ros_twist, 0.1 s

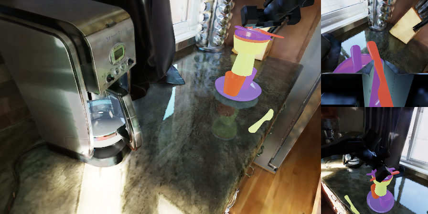R 404 -224 254, 56 -52 -65, -67 -75 3, 14. Camera 188 545 427, 52 -60 -60, -75 -66 2

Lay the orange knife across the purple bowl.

twist: {linear: {x: 0.000, y: 0.000, z: 0.000}, angular: {x: 0.00, y: 0.00, z: 0.00}}
gripper: {position: 0.029}
